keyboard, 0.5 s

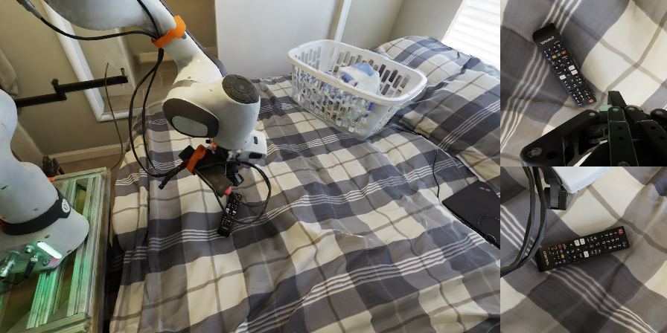R -67 547 483, -18 96 22, -75 -27 60, 0. Camera 779, 2 71 71, 100 -3 0

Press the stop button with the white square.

> d21 f44 s12 i4 q11 l1
